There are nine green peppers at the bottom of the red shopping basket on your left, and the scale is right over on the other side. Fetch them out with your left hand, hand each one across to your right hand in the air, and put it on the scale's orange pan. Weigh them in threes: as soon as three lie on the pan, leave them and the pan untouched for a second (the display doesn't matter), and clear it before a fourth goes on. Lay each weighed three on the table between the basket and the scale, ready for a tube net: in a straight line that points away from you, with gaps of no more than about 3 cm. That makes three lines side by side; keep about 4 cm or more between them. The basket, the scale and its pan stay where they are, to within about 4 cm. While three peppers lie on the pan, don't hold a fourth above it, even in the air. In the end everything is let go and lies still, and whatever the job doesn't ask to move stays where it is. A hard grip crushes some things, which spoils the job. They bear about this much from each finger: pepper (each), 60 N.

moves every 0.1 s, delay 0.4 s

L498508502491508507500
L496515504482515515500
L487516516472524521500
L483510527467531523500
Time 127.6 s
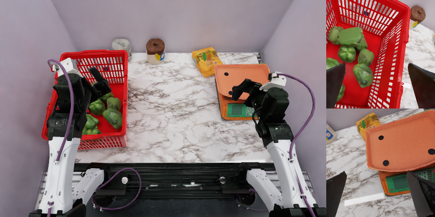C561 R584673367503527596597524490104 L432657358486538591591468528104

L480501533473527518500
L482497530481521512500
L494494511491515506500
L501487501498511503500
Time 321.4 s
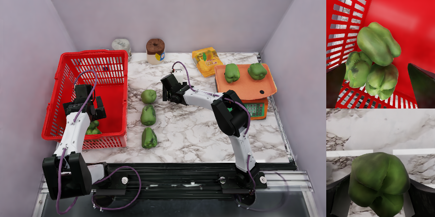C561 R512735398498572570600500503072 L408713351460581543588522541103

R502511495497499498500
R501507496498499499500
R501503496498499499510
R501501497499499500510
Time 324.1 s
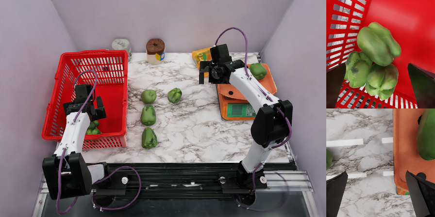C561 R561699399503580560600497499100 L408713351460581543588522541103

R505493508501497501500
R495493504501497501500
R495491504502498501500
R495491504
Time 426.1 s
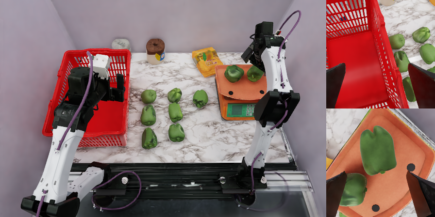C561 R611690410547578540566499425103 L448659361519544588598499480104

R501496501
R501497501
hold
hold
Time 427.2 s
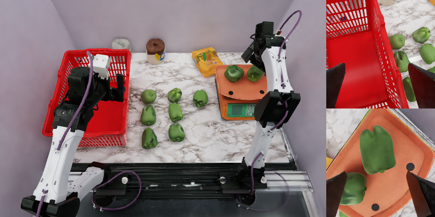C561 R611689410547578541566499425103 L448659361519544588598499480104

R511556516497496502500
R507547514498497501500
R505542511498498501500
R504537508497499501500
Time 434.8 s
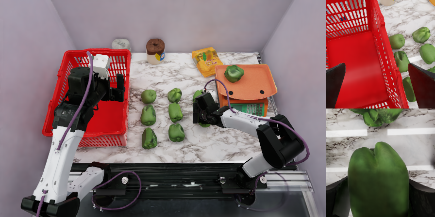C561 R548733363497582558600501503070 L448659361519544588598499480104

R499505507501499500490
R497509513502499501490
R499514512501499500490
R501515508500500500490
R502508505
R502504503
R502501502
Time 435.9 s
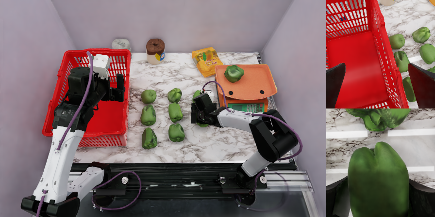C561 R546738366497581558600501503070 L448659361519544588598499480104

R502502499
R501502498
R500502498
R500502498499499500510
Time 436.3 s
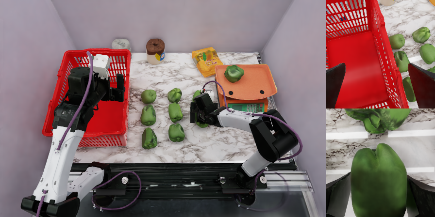C561 R547738367497581559600501503080 L448659361519544588598499480104

R500502498499499500510
R500502498499500500508
R500502498
R500502498
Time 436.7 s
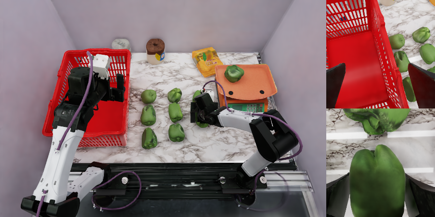C561 R547737367498581559600500504082 L448659361519544588598499480104

R500501498
R503496491497500499500
R506491485495501498500
R509474477494501497500
R509456473495501497500
R505434475
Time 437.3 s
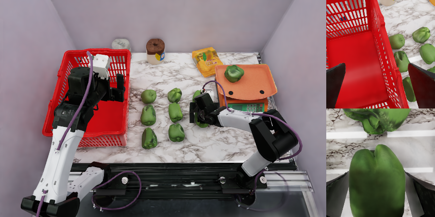C561 R547738367498581559600500504090 L448659361519544588598499480104

R500422477500499500500
R507425491501498500514
R517433504501497500514
R532447526501497499510
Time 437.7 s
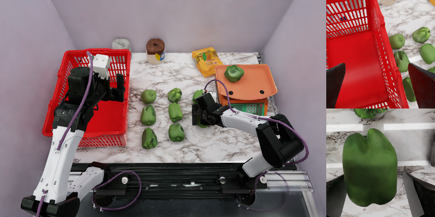C561 R550732361500584554600497504090 L448659361519544588598499480104

R542455542502497499500
R546462552502496499500
R545468556502495499500
R543472558502495498500
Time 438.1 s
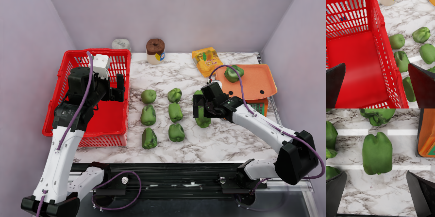C561 R550709362496581558600501506103 L448659361519544588598499480104

R542474560503496498500
R541474561505497498500
R541476561506497499500
R534479549506498499500
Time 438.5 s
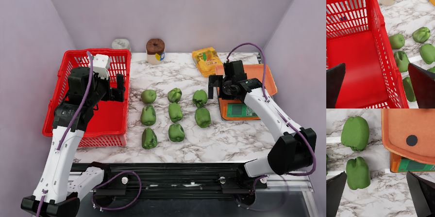C561 R567698379498580560600501501103 L448659361519544588598499480104

R527482539505499499500
R512486521504498499500
R502487510503498500500
R497490503502498500500
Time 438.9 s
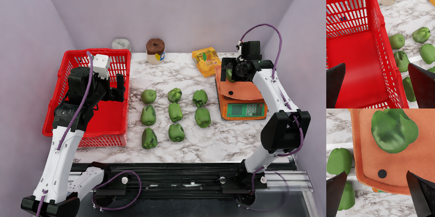C561 R582693399501578563600499499103 L448659361519544588598499480104

R497490502
R497489503503498500500
R497489503503498500500
R498490503
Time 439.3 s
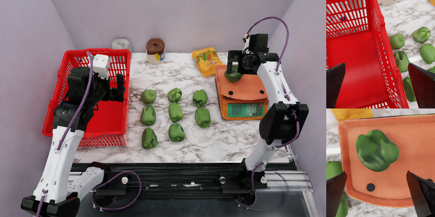C561 R588691406502576564600499498103 L448659361519544588598499480104

R498493502
R498496500
R499498499
R499498500
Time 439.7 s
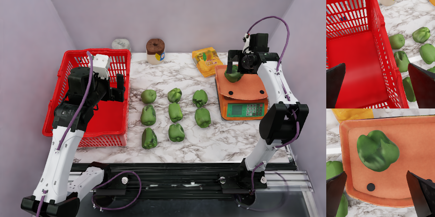C561 R588690407502576565600499499103 L448659361519544588598499480104

R499498500
R499498500
R499498500
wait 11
R499504506502488501500
R497509513504475502500
R500525521504473502500
R505542526504477502500
R504557525500487501500
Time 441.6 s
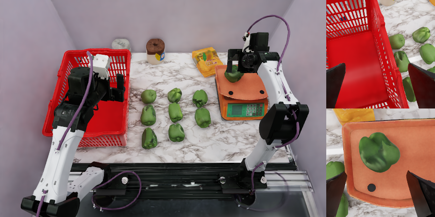C561 R587689407501575566600499501103 L448659361519544588598499480104

R500567519496493501500
R499558513495497501500
R499545510497498501500
R498535507
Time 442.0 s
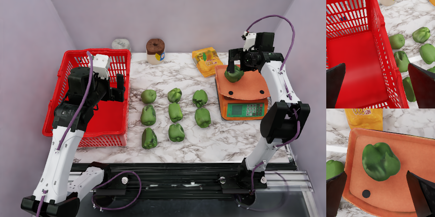C561 R587691412486571569598500521103 L448659361519544588598499480104

R498533504497499501500
R498531502496499501500
R498529500495499501500
R498527499495499501500
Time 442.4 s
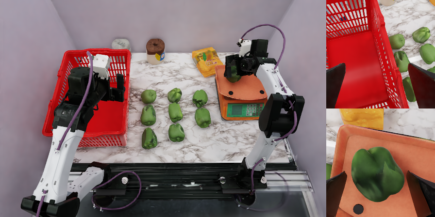C561 R588703415484573567597500523103 L448659361519544588598499480104

R497525498495499501500
R497525498495499501500
R498525498495499501500
R498523497495499501500
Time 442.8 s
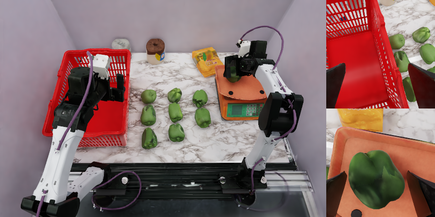C561 R588705416484572567597500524103 L448659361519544588598499480104

R499516497497499501500
R499505499
R500498501
hold
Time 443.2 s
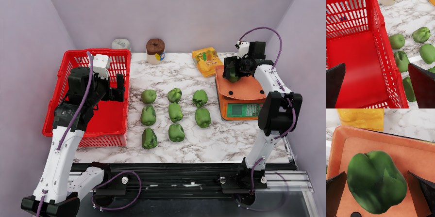C561 R587708416483574566597501524103 L448659361519544588598499480104

R500498499
R501498499
R501498499
R501498499
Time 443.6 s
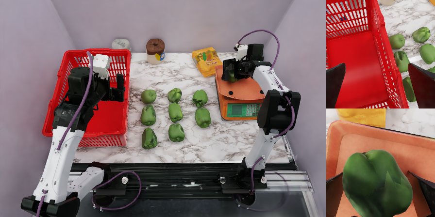C561 R587711416482575564597502525103 L448659361519544588598499480104

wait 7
R500499499500500500460
R500499499500500500460
R500499499500500500460
R500499499500501500460
R500499499499501500460
R500499499499501500460
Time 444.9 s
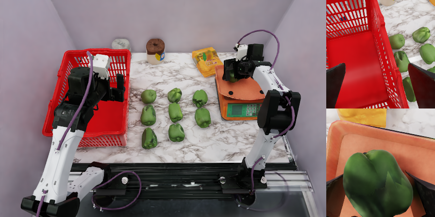C561 R587711416482574564597502525093 L448659361519544588598499480104

hold
hold
R500494495497501500490
R500489491495500500490
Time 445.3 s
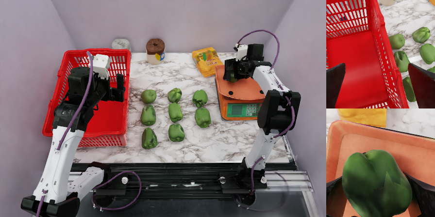C561 R587711416482574564597502525084 L448659361519544588598499480104

R501472490495501500490
R501454492496501500490
R497441490500502499490
R493434487504503498490
R483450467503505498490
R472461451503506497490
R465481442504507498490
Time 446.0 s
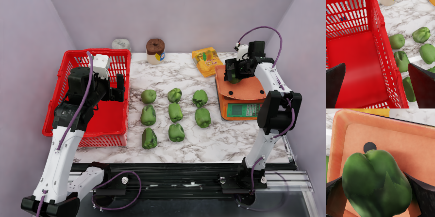C561 R586707412481579558597505525084 L448659361519544588598499480104

R464499438504508498490
R468516442506510499490
R471523450508512499490
R472525453510514500490
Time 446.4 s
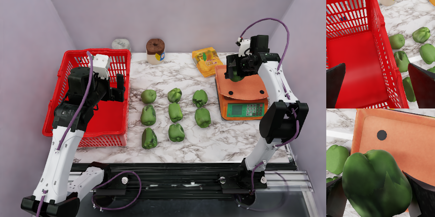C561 R581693401484579559597503523084 L448659361519544588598499480104

R472523456512516501490
R472522456513518502490
R472523456513520503490
R470525459514520505490
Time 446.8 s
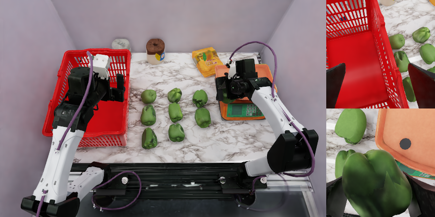C561 R569701374488582555598501520084 L448659361519544588598499480104

R468528461514519506490
R470532470513516506490
R472534478512513506490
R481530493510511504490
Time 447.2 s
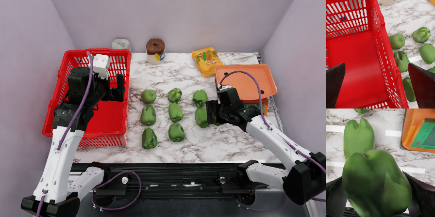C561 R559712352492580559599500513084 L448659361519544588598499480104

R487525503509508503490
R494516511508507502490
R497511512508505501490
R497504512507504500490
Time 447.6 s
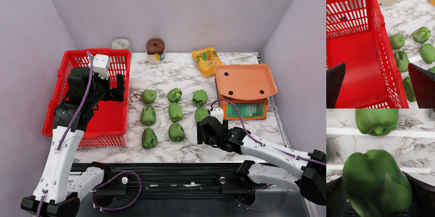C561 R550726335494578562599500510084 L448659361519544588598499480104

R496500512507504500490
R496497511507504500490
R497496511507503500490
R498496511506503500490
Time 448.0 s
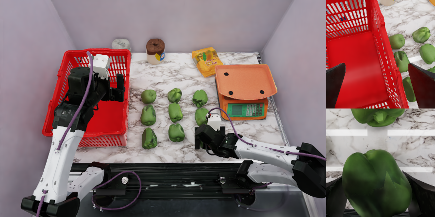C561 R549733333495578562600500507084 L448659361519544588598499480104

R499497511506503499490
R499497509505503499490
R500497507504502499490
R499497504
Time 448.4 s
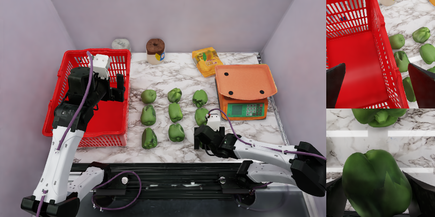C561 R549733334495577563600501506084 L448659361519544588598499480104

R499497503
R499498501
hold
hold
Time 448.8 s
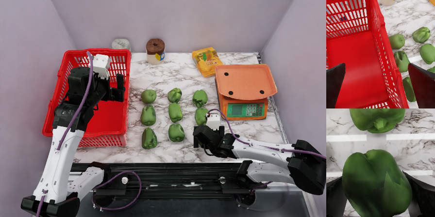C561 R549733336498575566600499504084 L448659361519544588598499480104

hold
R495503506500499502490
R492507513501499503490
R495512512500499501490
R500517506498499499490
R501513500
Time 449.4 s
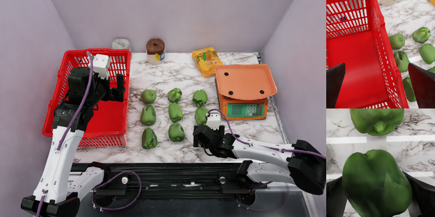C561 R549733336498574567600500503084 L448659361519544588598499480104

R501510497498498500490
R501507497498498500490
R501506497498498500490
R502506497497498500514
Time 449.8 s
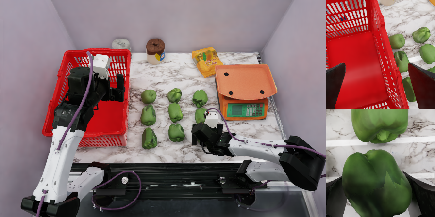C561 R547735340499573569600500502084 L448659361519544588598499480104

R503507496497498500512
R502506496497498500511
R502506496497498499500
R501504496498498499500
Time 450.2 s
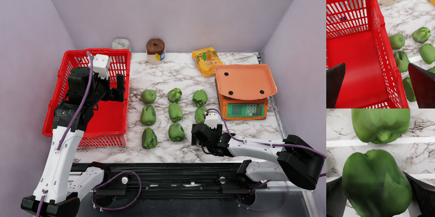C561 R547736340498572569600500502084 L448659361519544588598499480104

R501503497
R502503497499500499509
R501501498499500499509
R501500499499500500507
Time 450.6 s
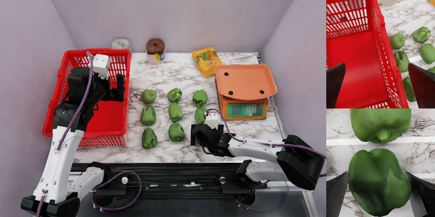C561 R547737340497573568600501504095 L448659361519544588598499480104

hold
hold
hold
R509495492498502496500
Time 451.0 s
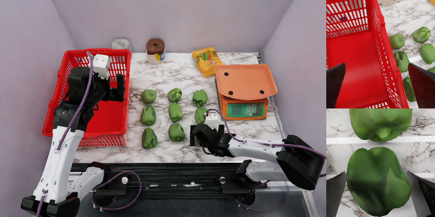C561 R548737339497574567600500504103 L448659361519544588598499480104

R516491485496503493500
R519472478496503492500
R517453475497504493500
R507430475500500497500
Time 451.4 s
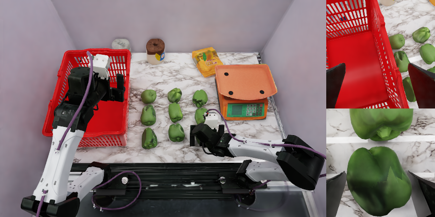C561 R548737339497574567600500505103 L448659361519544588598499480104

R503419475501497498500
R503416489505488505500
R504417504508480512500
R512420523518475518500
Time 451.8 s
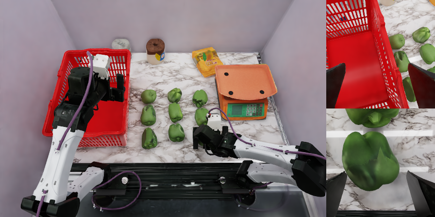C561 R550729333499577564600497505103 L448659361519544588598499480104

R512418534526470521500
R513423541532470519500
R512424546536471516500
R512443541529479509500
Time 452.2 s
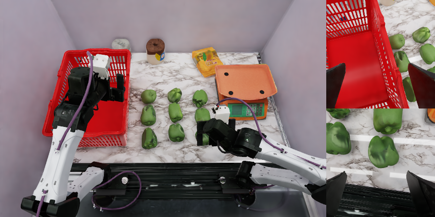C561 R548706330486573567599507514103 L448659361519544588598499480104

R512456533524486506500
R498469519517487503500
R492477511512489502500
R488482506509491501500
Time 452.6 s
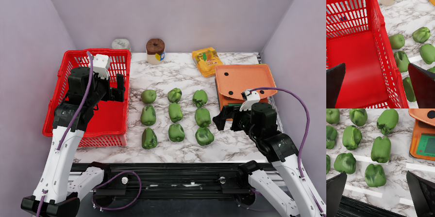C561 R564684345467548581594523525103 L448659361519544588598499480104

R490486505507493501500
R493487505506495501500
R494488505506496501500
R495490504505497500500
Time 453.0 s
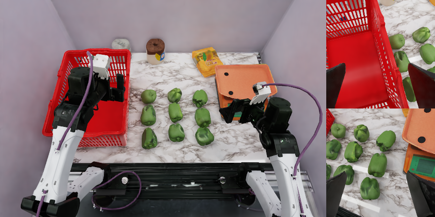C561 R567678350461537584592522533103 L448659361519544588598499480104

R497492503503498500500
R498495502
R499497501
R500497500
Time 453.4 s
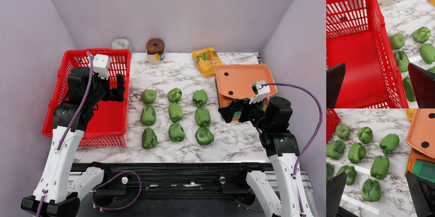C561 R565677351457534584590522537103 L448659361519544588598499480104

R500496499
R500496499
R500497499
hold
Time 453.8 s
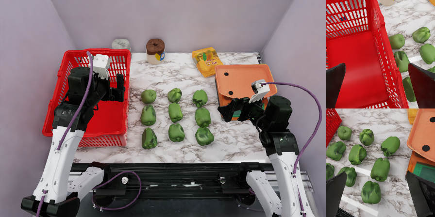C561 R565676352456533583590521539103 L448659361519544588598499480104

hold
hold
hold
hold
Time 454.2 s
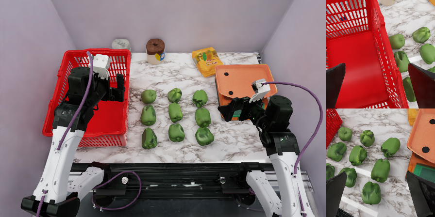C561 R564675352456532584589521539103 L448659361519544588598499480104

hold
hold
hold
hold
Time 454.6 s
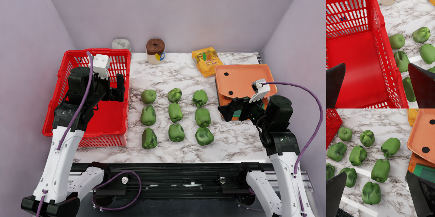C561 R564675352455532584589521540103 L448659361519544588598499480104

hold
hold
hold
hold
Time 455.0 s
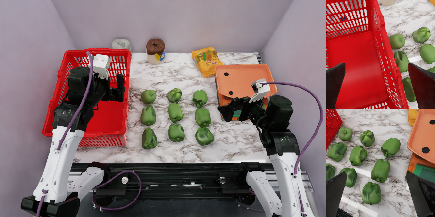C561 R564675352455532584589521540103 L448659361519544588598499480104

hold
hold
hold
hold
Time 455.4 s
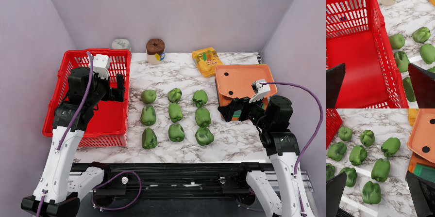C561 R564675351455532584589521540103 L448659361519544588598499480104

done
